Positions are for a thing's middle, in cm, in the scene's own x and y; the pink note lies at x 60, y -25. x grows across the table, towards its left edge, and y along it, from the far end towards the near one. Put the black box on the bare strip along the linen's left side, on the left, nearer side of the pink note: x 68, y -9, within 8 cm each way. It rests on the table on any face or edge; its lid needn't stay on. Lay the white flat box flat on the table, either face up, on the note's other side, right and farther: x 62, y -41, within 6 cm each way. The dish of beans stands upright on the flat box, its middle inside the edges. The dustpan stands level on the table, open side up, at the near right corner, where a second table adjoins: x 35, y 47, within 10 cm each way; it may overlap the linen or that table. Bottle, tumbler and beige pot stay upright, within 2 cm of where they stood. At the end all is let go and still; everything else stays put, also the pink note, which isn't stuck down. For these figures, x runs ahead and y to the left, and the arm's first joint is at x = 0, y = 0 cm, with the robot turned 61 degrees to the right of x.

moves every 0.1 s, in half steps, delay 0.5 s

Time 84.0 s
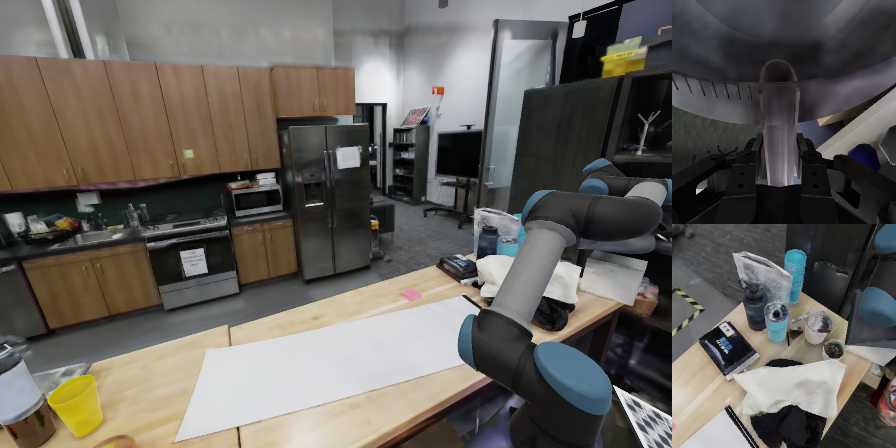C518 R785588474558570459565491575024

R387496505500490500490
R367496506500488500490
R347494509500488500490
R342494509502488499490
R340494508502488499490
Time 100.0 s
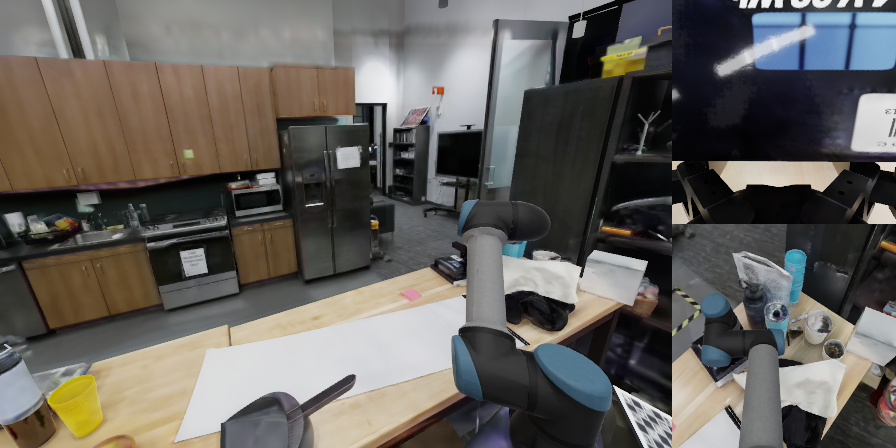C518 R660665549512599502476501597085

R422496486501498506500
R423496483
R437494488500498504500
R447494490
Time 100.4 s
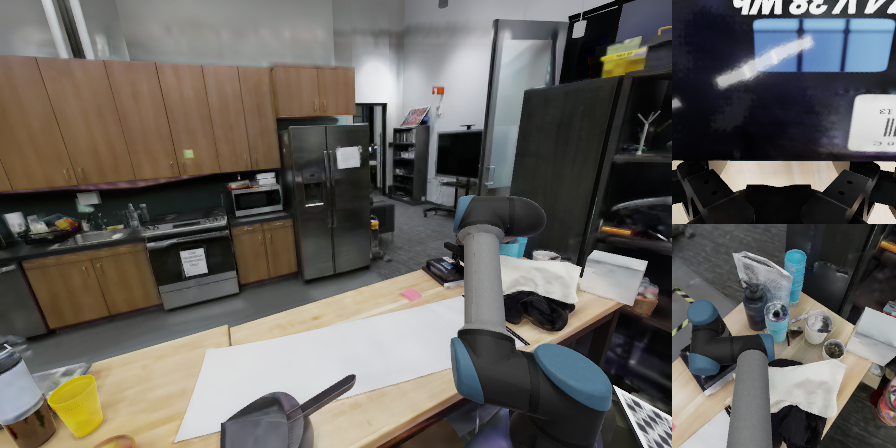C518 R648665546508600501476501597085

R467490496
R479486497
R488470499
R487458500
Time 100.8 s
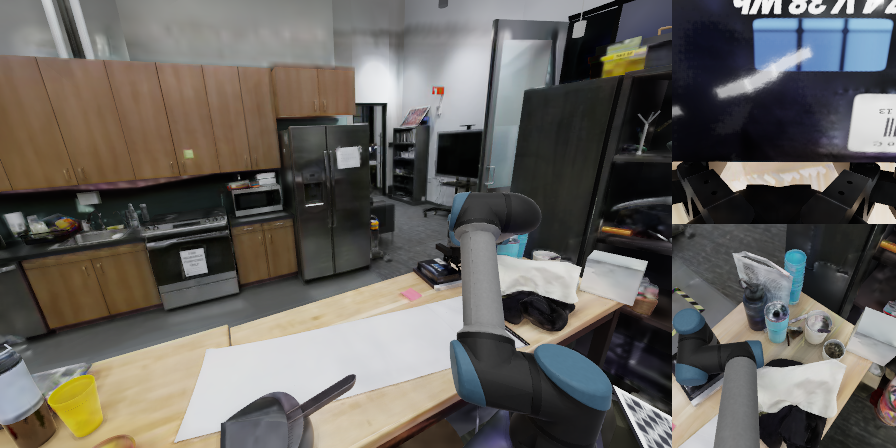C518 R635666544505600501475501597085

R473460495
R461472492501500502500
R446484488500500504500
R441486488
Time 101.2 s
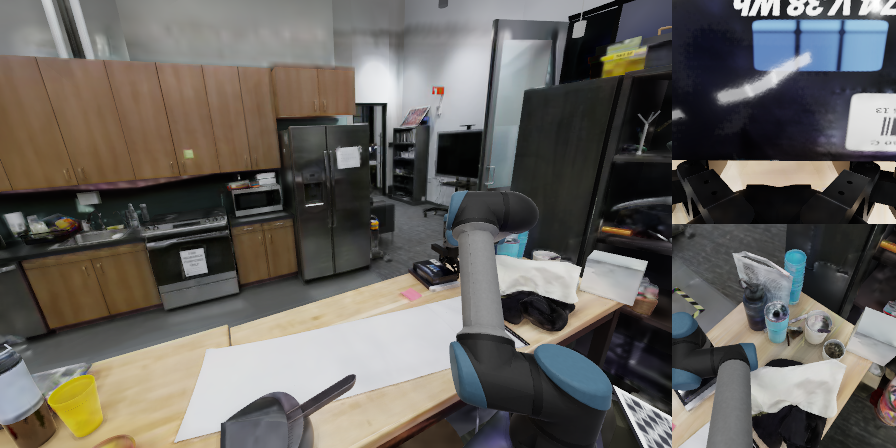C518 R630665542504600500475501597085

R443488487500500504500
R450490488
R466488494
R479486497
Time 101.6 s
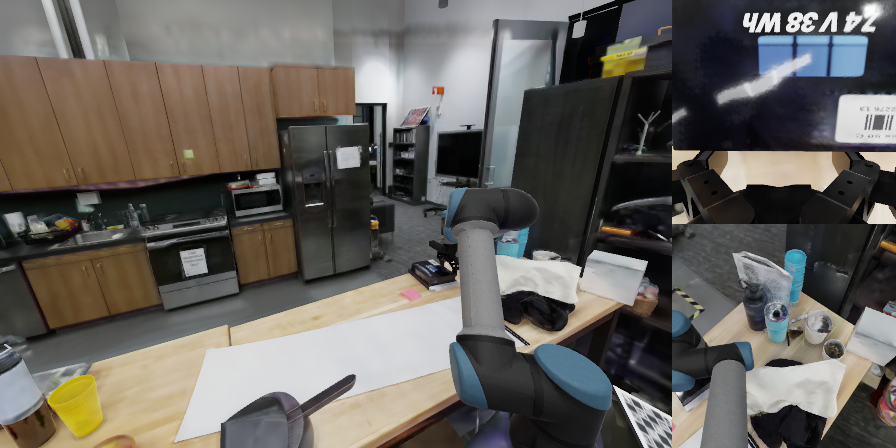C518 R626660541503600500475501597085

R491464500
R496444500
R491418500504504500485
R485406501508510498485
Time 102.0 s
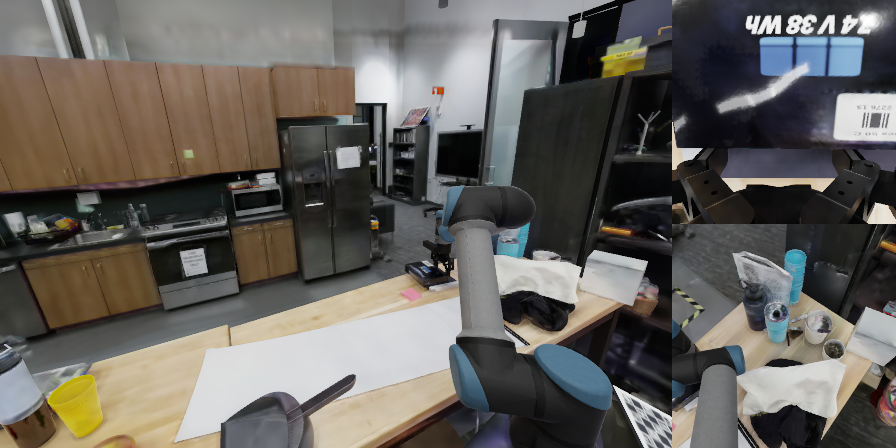C518 R617660539501600499475501597085

R456414496518526491485
R434432492524540486500
R407452487534554479500
R398460486540560477500
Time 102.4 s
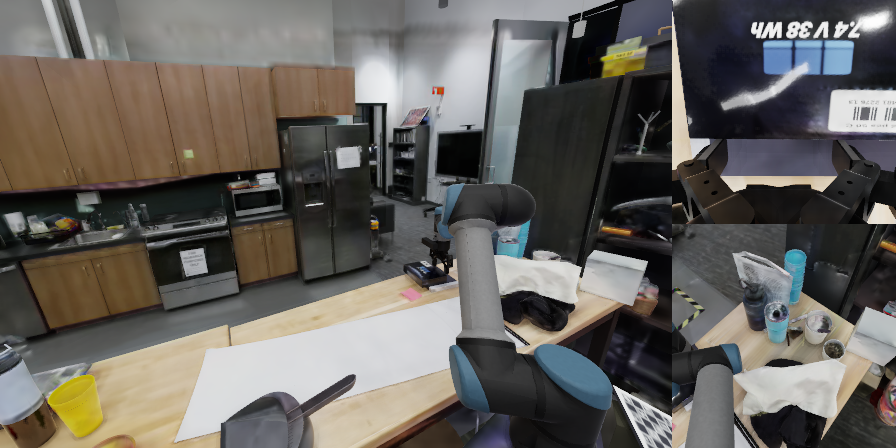C518 R616654539501600499475501597085

R390468484543566475500
R390468484542566478500
R402476485542566478500
R411484485542566476500
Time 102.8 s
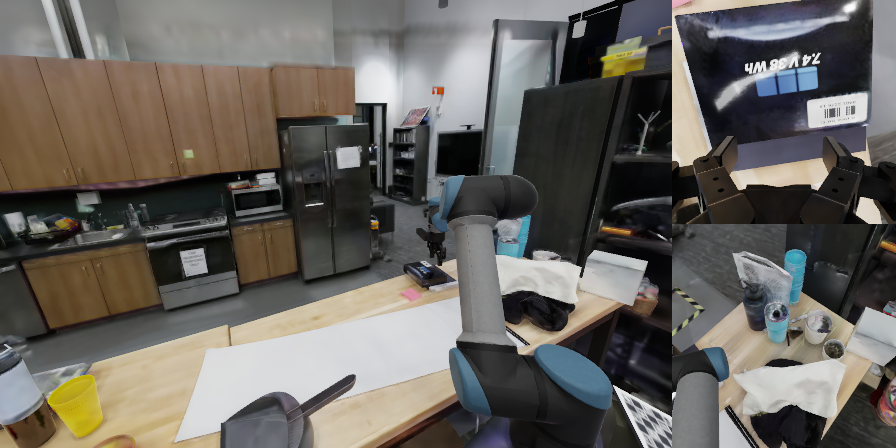C518 R608642538507599510492491599070

R437502488543566475500
R454516491542566476500
R483536497542566476500
R496546500542566476500
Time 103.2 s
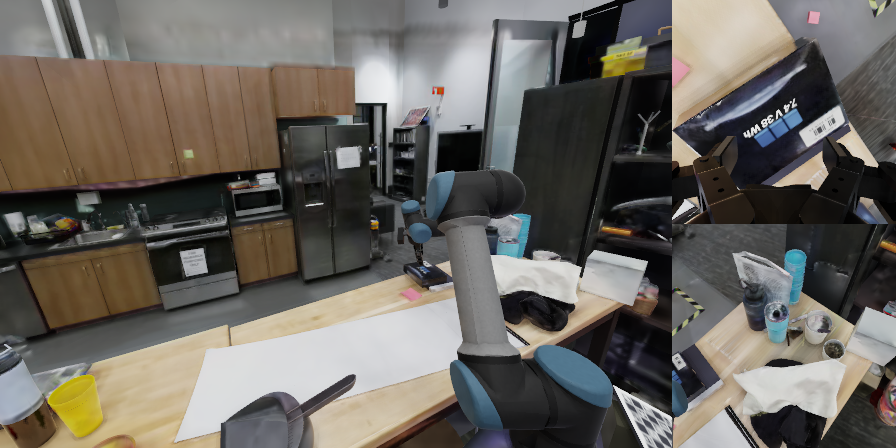C518 R590637536530592527528465590070

R510554502538560477500
R510554502535554481500
R515556504523538487500
R516560506516524492500
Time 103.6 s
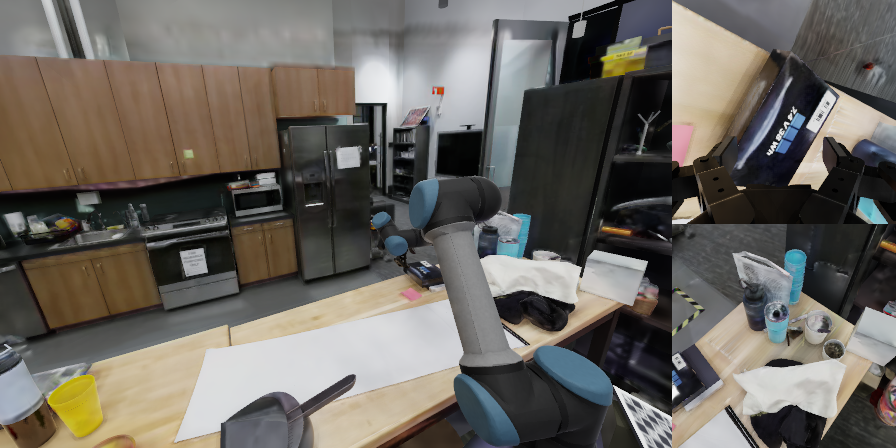C518 R579638534556577531552439560070

R513546505505508497500
R510532502
R504512500
R502508499
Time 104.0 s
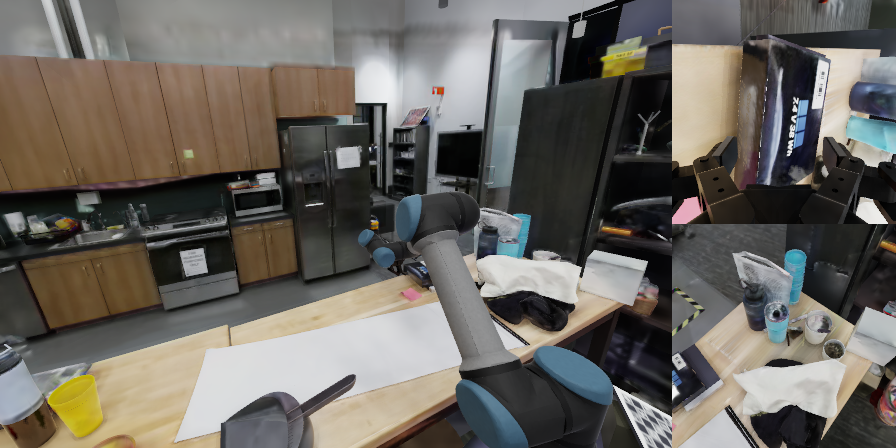C518 R581647534575562523558421523070

hold
hold
hold
hold
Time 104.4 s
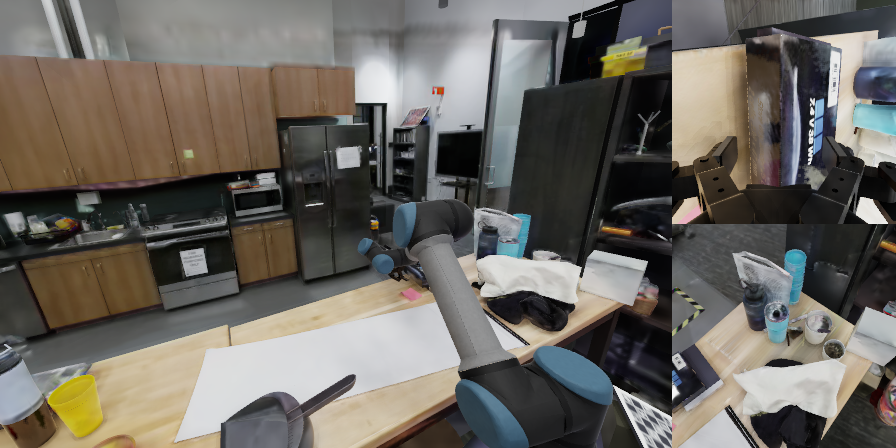C518 R583654535578559521557419515070

R500504500
R500506500
R500506500
hold
R500504500
R500504500
R500506500
R500504500
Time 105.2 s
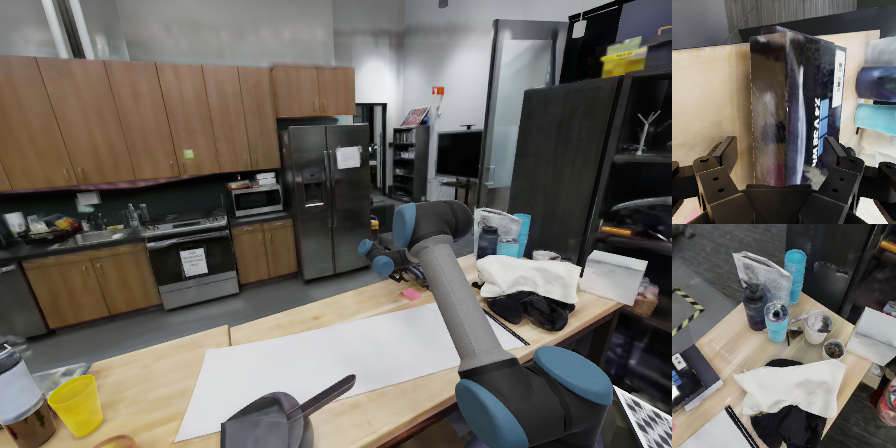C518 R583656535578559521557419515070

R500506500
R500506500
R500506500
hold
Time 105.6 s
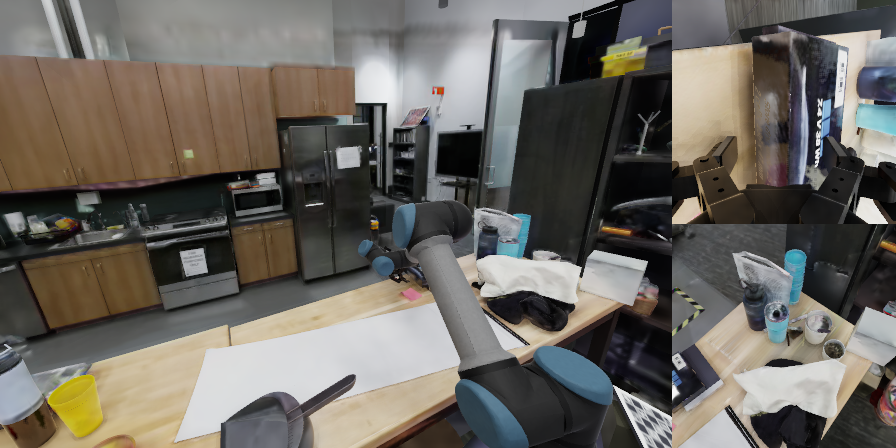C518 R583656535578559521557419515070

R500504500
R500506500
R500506500
R500504500
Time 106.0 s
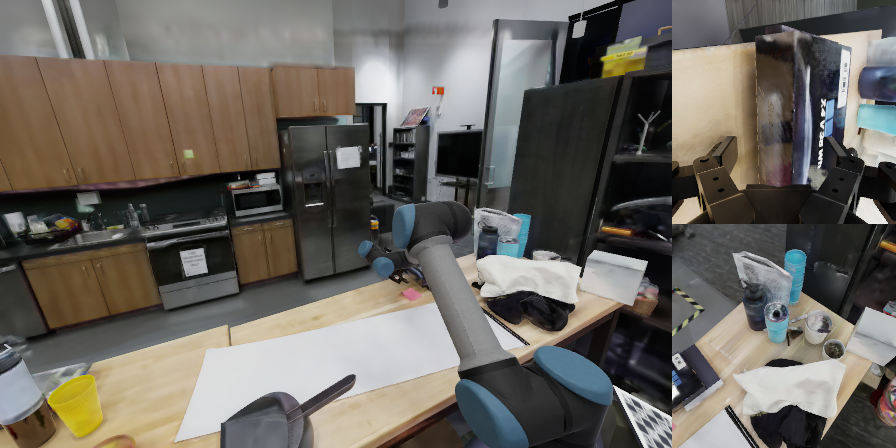C518 R583657535578559521557419515070

R500504500
R500506500
R500506500
R500500500
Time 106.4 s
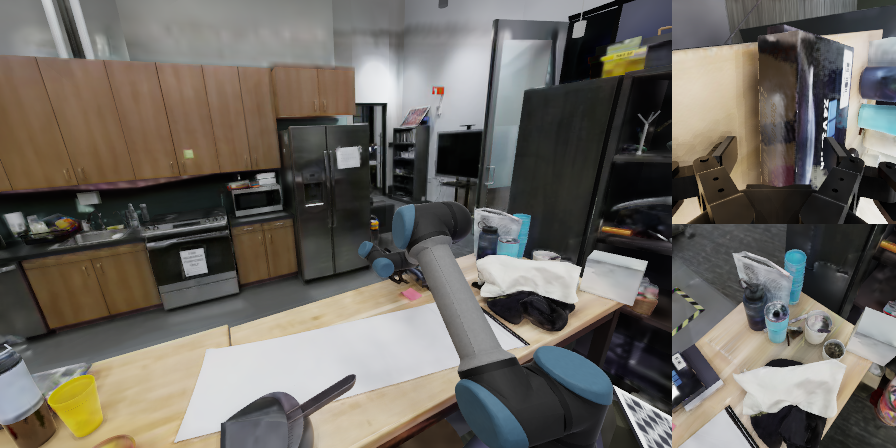C518 R583658535578559521557419515070

R500500500
hold
hold
R503494501
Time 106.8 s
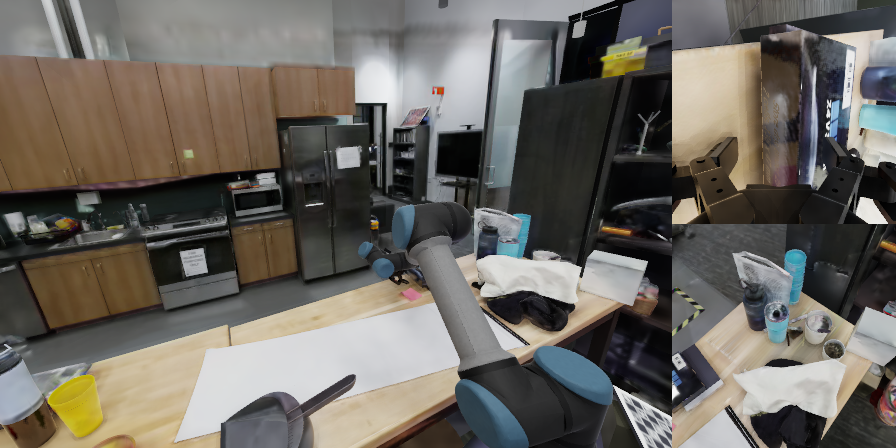C518 R583658535578559521557419515070

R503488501
R513488505
R522490505
R533494509
R535496508
R530498508
R525504506
